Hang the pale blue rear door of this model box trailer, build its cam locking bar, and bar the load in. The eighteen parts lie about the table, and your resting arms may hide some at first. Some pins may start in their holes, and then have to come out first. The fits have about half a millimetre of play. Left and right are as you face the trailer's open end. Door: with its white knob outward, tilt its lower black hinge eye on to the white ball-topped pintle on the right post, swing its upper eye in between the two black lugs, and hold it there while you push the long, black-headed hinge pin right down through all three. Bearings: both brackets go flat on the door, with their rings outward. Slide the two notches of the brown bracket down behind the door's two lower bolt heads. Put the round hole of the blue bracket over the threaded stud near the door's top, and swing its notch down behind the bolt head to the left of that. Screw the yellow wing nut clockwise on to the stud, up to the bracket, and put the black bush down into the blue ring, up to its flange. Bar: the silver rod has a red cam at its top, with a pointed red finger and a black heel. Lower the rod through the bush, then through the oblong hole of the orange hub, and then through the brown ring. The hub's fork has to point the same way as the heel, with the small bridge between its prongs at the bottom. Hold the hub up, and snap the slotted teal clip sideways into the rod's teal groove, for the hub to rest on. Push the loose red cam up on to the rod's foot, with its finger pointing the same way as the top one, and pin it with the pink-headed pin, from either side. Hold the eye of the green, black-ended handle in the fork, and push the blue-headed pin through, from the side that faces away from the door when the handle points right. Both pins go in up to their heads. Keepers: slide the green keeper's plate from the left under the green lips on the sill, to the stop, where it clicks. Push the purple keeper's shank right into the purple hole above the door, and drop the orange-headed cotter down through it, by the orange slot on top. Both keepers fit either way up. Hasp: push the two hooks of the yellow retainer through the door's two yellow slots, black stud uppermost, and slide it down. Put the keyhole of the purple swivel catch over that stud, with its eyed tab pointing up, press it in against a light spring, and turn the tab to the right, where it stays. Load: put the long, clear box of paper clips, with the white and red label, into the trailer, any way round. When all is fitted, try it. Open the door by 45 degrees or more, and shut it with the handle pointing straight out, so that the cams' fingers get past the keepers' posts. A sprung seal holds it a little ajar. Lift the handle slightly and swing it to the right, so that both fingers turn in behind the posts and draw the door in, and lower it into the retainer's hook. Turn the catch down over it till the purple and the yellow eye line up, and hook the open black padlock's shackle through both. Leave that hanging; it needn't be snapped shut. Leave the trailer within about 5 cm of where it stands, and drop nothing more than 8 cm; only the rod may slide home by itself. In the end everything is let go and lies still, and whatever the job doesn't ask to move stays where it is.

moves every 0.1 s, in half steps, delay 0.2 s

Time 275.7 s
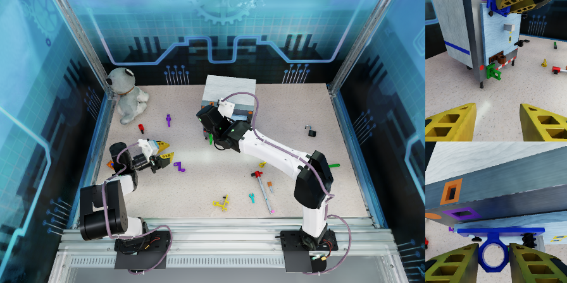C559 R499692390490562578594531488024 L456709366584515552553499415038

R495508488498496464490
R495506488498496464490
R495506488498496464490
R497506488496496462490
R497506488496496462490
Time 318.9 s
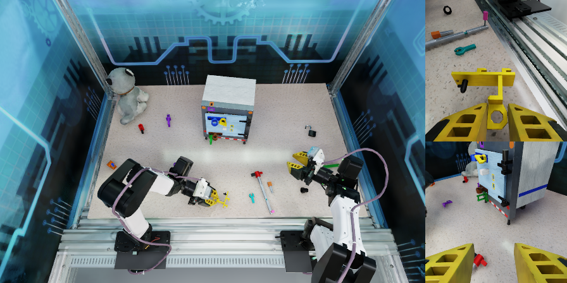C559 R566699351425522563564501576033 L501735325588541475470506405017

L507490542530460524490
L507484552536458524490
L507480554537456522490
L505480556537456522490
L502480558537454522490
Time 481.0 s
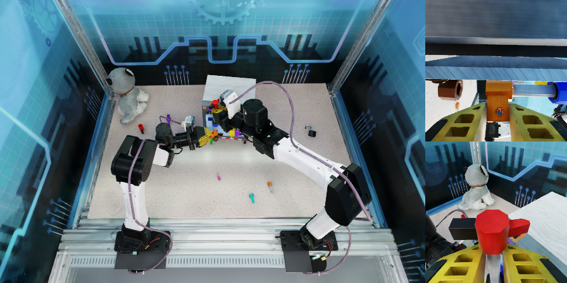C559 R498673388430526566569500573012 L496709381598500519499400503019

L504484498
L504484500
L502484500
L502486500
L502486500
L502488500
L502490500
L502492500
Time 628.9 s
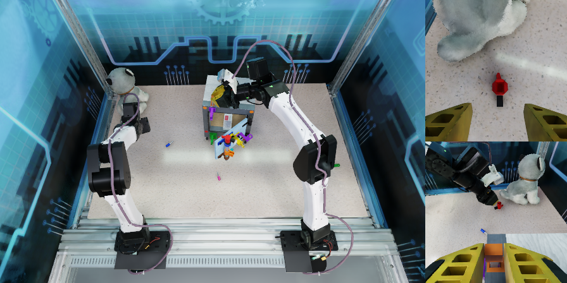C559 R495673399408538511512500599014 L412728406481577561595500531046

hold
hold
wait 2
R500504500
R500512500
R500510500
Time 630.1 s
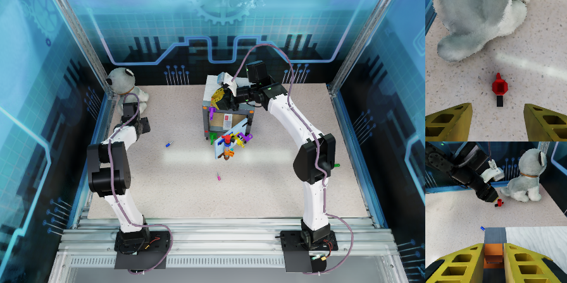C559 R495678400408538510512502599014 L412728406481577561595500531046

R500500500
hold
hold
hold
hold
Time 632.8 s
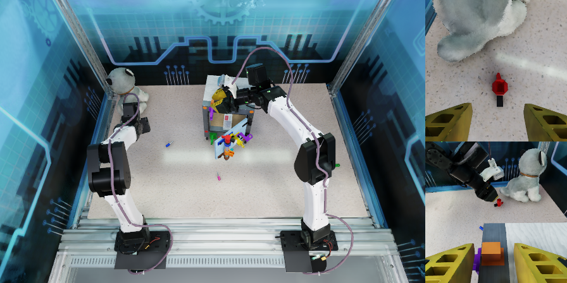C559 R495679400408537510511500599033 L412728406481577561595499531046

R542466493 L497532518
R537462490 L497516518
R531458486506494504500 L495506520506500500500
R525458484508492504500 L495506518
R521458485508490506500 L497508514
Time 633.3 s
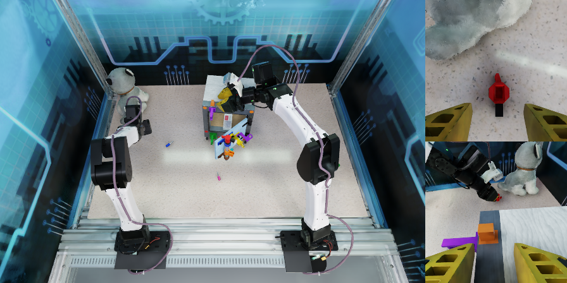C559 R502678400409540512515505599033 L412736409481578560595500531046

R515464485508490506500 L499506510
R509470485508492506500 L499508510
R505474486508492506500 L499508512
R503474486508492507500 L497510514
R503474488508492507500 L497510512
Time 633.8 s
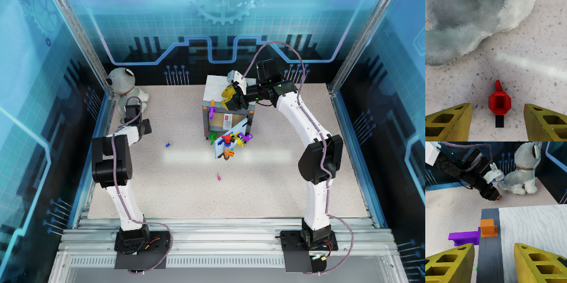C559 R504676400409540512515504599033 L411738410481577560595499531046

R503476488506492508500 L496506508
R503482490506494506500 L498502506
R502490496504496504500
hold
R500506500
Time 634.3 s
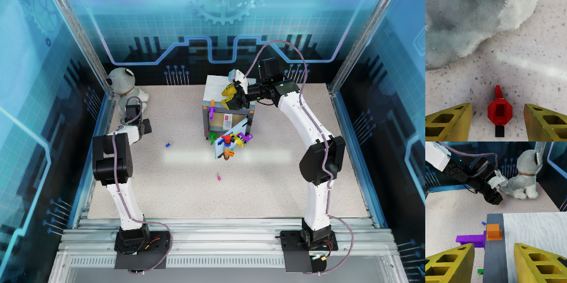C559 R505672398408537510512501599033 L411739412481577560595499531046

R500508502
R500508504
R500508504
R500506504
R500506504
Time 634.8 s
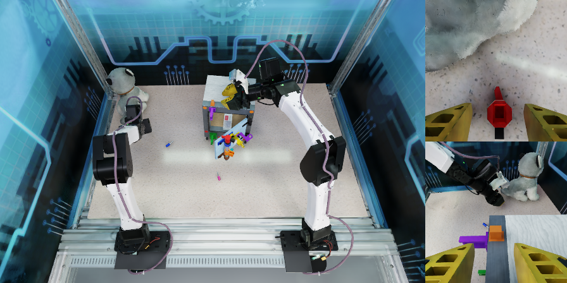C559 R505672398408537510511501599033 L411739412481577561595499531046

R498504502
R498504502
R500504502
hold
hold
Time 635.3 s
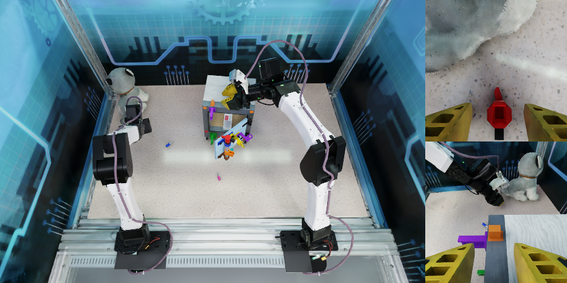C559 R505672398408537510511501599033 L410739412481577561595499531046

L500500498500500500460
L500500498500500500460
L500500498500500500475
L500502498500500500481
L500502498500500500481
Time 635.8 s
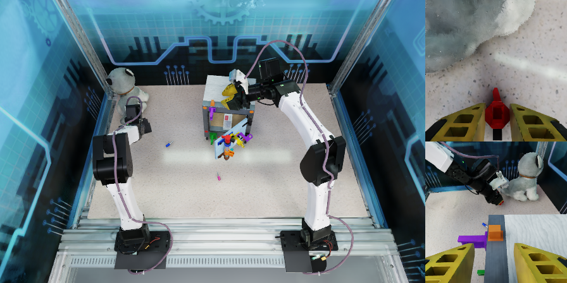C559 R505672398408537510511501599033 L411739412481577561595499531020

L500502498500500500481
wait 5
L500502496
L500504496
L500504496
L500504496
L500504496
L500502496
hold
hold
L500466496
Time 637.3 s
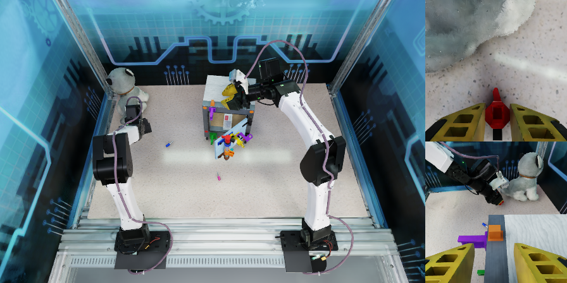C559 R505672398408537510511501599033 L411739412481577561595499531020

L502432496
L518414469498500500490
L533396442498502498490
L544404425
L547436411498502498490
L554474405494502496490
L542494429492500496490
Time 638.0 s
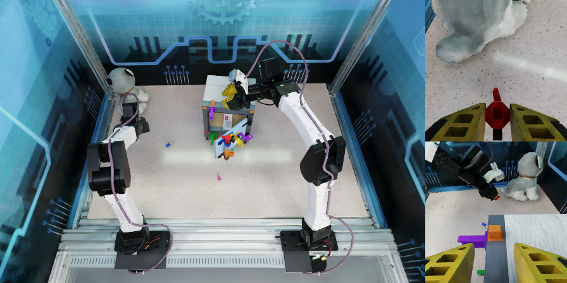C559 R505672398408537510511501599033 L413728405482576562595498530020

L540490431494500498490
L542478435498498498490
L551472423
L539470442
L541474445500498502490
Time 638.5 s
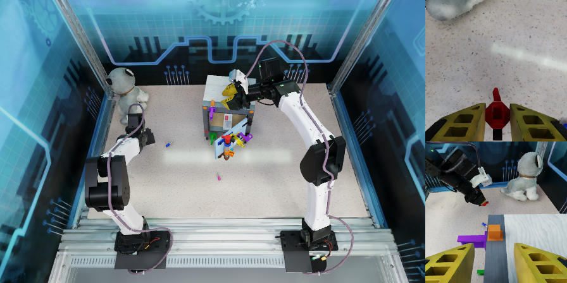C559 R505672398408537510511501599033 L421729390486580558596497528020

L544480441
L558486426496498502490
L542484441
L541482447
L547484447500494502490
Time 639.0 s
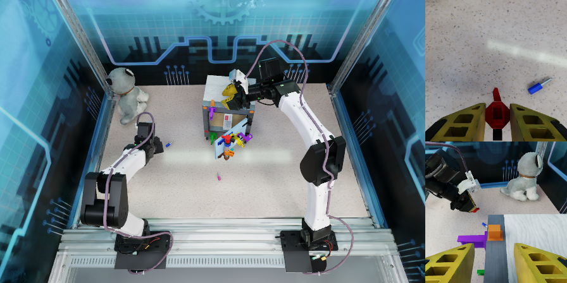C559 R505672398408537510511501599033 L434728379489580559597496524020

L562488436
L545486449
L539486452500494504490
L543486449500492506490
L554488441498494506490
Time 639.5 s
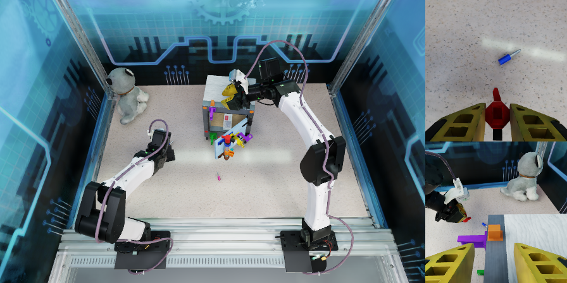C559 R505672398408537510511501599033 L445727372491580559598495521020

L541486451500494504490
L533486452500492506490
L535486448500490506490
L550486441500492508490
L535484452502492506490
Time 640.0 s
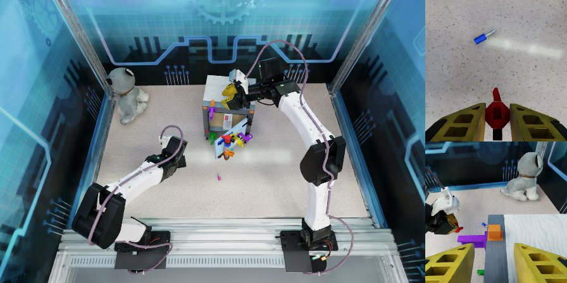C559 R505672398408537510511501599033 L457728365492581558598495519020

L531482458502490506490
L536478460504490506490
L549478453504492508490
L540478465502494508490
L534482468502492508490
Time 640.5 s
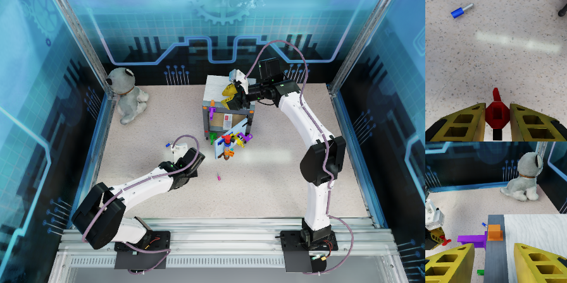C559 R505672398408537510511501599033 L471728354495581558599495516020

L536482464503490510490
L549482455505492510490
L538480464505494510490
L532480466505492510490
L532480466505492510490
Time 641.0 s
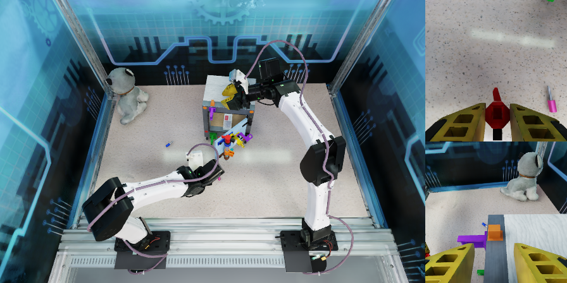C559 R505672398408537510511501599033 L483728347496582558599495513020

L548482459505494512490
L534482464505496512490
L530480466507494512490
L530480464507494514490
L543480457507496514490
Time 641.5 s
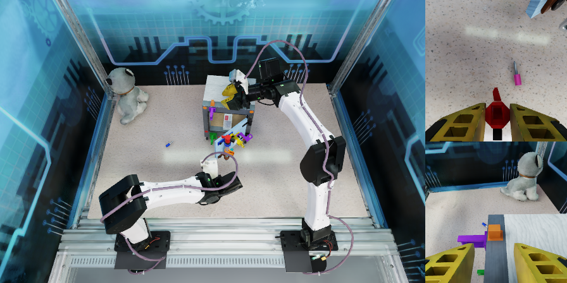C559 R505673398408537510511501599033 L495728340498582557599494513020

L530480464507498514490
L528480470509498513490
L530480474509498515490
L550480471509498515490
L533480476509500513490
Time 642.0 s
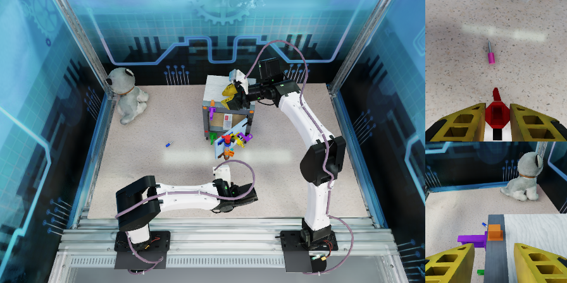C559 R505673398408537510511501599033 L508728333498582557599494512020

L526478504511500513490
L522478531515500515490
L543478547517502515490
L544494559517504517490
L534504562517504517490
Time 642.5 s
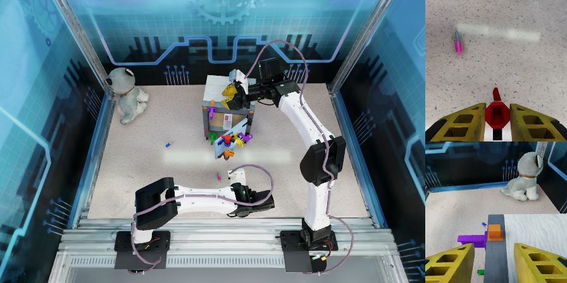C559 R505673398408537510511501599033 L522728331501581558599491510020

L521508555515506517490
L510512537513506513490
L505512524513504511490
L501512516513504509490
L495516512511502511490
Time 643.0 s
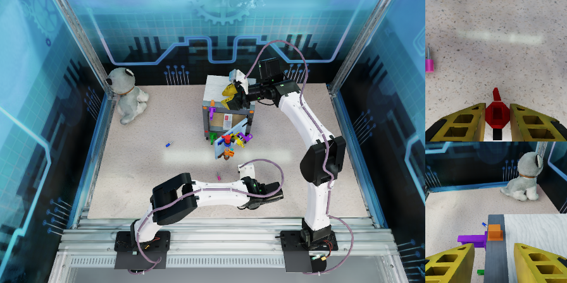C559 R505673398408537510511501599033 L527733339500580560600495508020

L491514511511502511490
L485516509511502513490
L480518507509500515490
L480518507509500515490
L480518507509500515490
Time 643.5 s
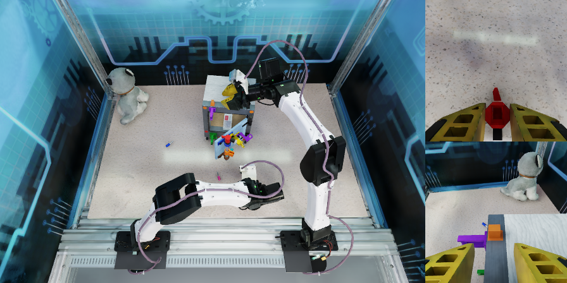C559 R505673398408537510511501599033 L529736340502579561599492507020

L478516507509500515490
L478512505509500515490
L478506507509500515490
L478502505509500515490
L478502505509500515490
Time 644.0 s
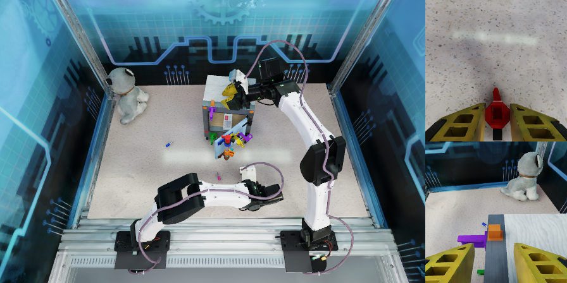C559 R505673398408537510511501599033 L530739340502579561599492507020

L476502505509500515490
L476502505509500515490
L478502503507500516490
L484502501505502512490
L488502499503502510490
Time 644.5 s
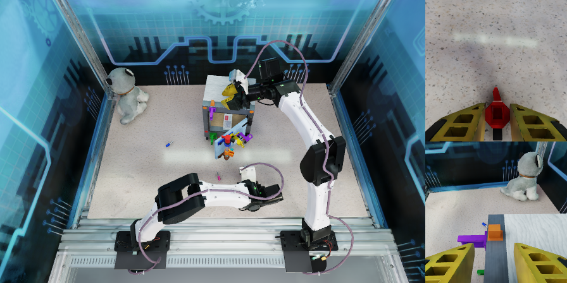C559 R505673398408537510511501599033 L529739341500578563599493508020

L490502497500502508490
L492502496
L494502496
L496502498
hold
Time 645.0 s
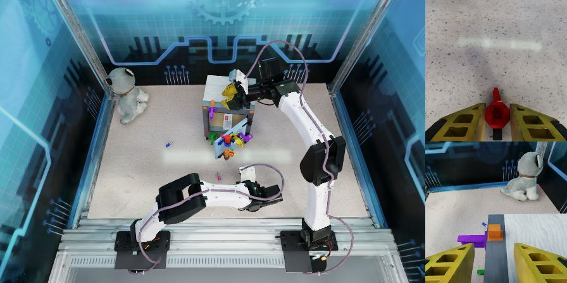C559 R505673398408537510511501599033 L527739341497576565600497507020

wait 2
L500500498498500500516
L500500498498500500516
L500500498498500500514
hold
L504500500
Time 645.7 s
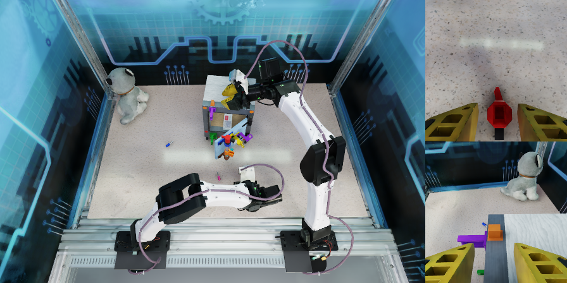C559 R505673398408537510511501599033 L527739341496576564600499507035

L504500500
L504500500
L504500498
L504500498
L504500500
L504500500
L504500500
L504498500
hold
L504498500
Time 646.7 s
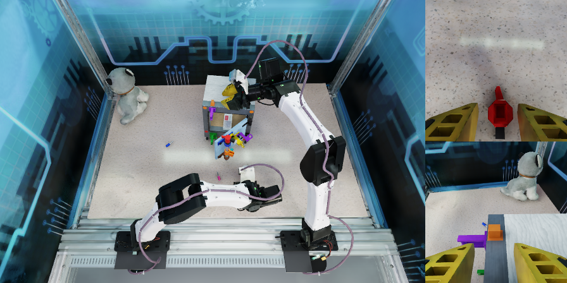C559 R505673398408537510511501599033 L527739341496577564600499507035

L504498500
L504498502
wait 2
R500494498 L506494496
R502490498 L506492492
R504488496502500500500 L506490494
R506490496 L504488494
R506492496 L504486492
R506488496502502502500 L504484492
R506484494 L503482490
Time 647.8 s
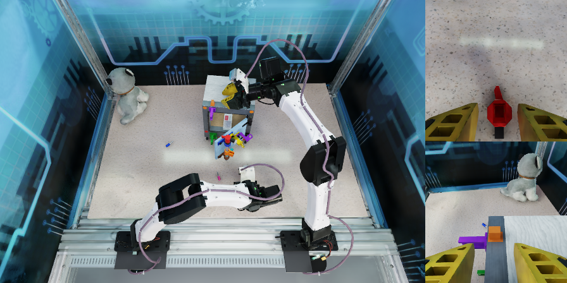C559 R505671398408537510511501599033 L527739341496577564600499507035

R506484494 L504480492
R507478492506502502500 L501480490
R509474489506502502500 L501478490
R511468487506502504500 L503472490
R513462485508502504500 L503468488
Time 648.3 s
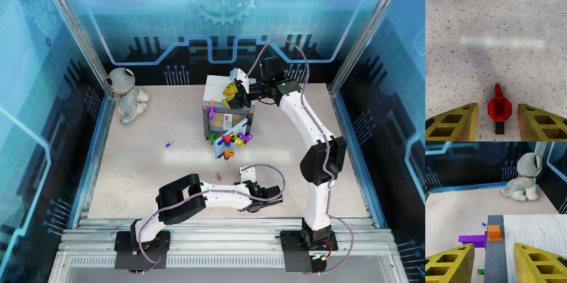C559 R506671399408537510512501599033 L527739340496577564600501506035

R517446479510502505500 L503456486502498494500
R522430473512502505500 L501448480502498494500
R533392458521504509500 L485418479510492495500
R547358447525506511500 L469388480518484497500
R548348441527506512500 L455396487526480496500
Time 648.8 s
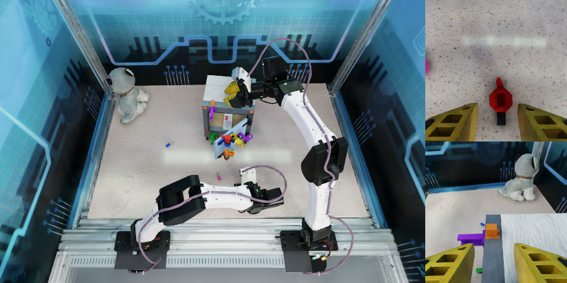C559 R507669399408536512513500599033 L526737338494577563600503506035

R546354441525506513500 L444412497532480496500
R541370445521504511500 L436440504536480498500
R539384444517506511500 L428470504536480502500
R542392441513508509500 L428486504538480502500
R544394433513508509500 L432490504538482500500
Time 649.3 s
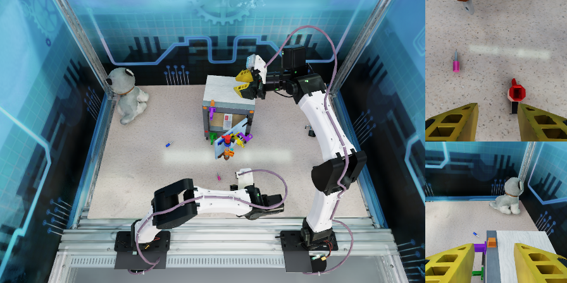C559 R516648394407529522519486597033 L521729335488570570599502514035

R554404425511516509500 L438494510538484498500
R561416418508522507500 L443498514538486498500
R563434418506526506500 L451500515536488496500
R563460424502534504500 L466506526530492494500
R564490434498540502500 L476512536524494493500
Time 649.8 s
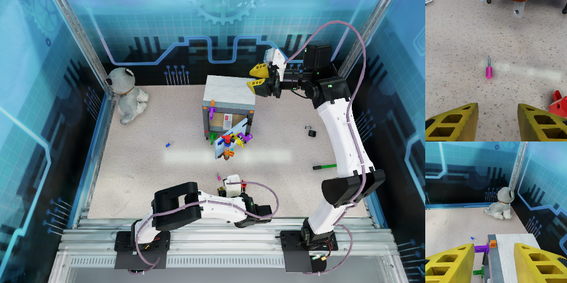C559 R527632382409524533529482594033 L507733336478556580597504524035

R553506451496536502500 L484512537518496495500
R553512457496538502500 L490506529514496497500
R555518457496540502500 L493500520512498499500
R550520463496536500500 L493496512510500501500
R551518457498538500500 L491494511508500504500
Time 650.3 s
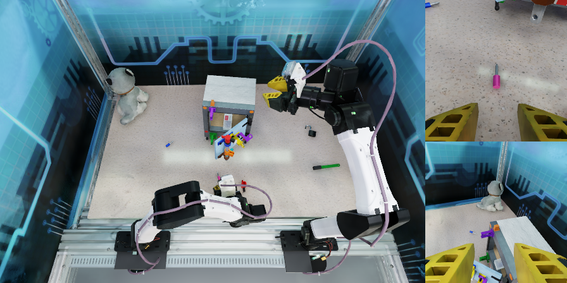C559 R536634372416527547546487588033 L506736339478552583596498527035

R555522455496542500500 L489494509508500506500
R550530459494538500500 L487494509508500506500
R551532457494540500500 L489494509506500506500
R553544455492540500500 L492496506504500504500
R548550459490536501500 L496496504
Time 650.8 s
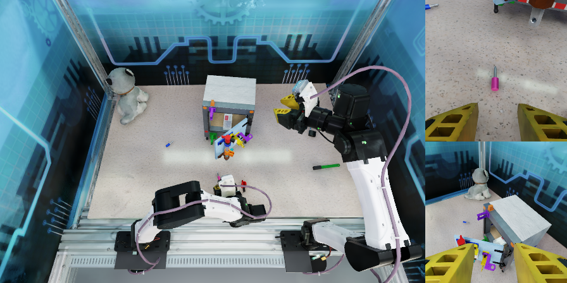C559 R545640362429531563564490576033 L505736340478549584596498527035

R546558459490536501500
R542564463492536502500
R542576465490538503500
R532578472494534502500
R527578480498532502500
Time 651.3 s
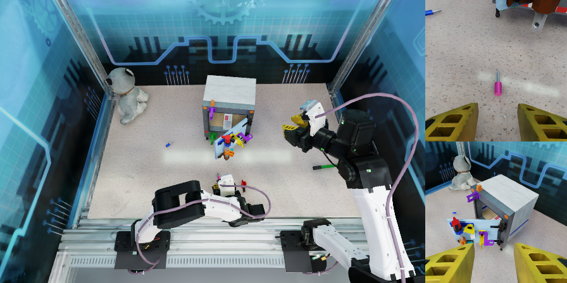C559 R553651355442537573577495564033 L504736340477548585596499527035

R521582487502530504500
R514576499506526506500
R509568509512524507500
R503560516517522509500
R503528516519516509500
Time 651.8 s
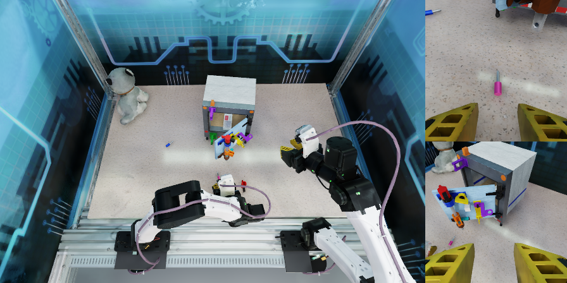C559 R555672349453545576585499553033 L504736340477548585596499527035

R501524518521516511500
R497528520523514511500
R491554519521514511500
R495532514519512509500
R497522518521514511500
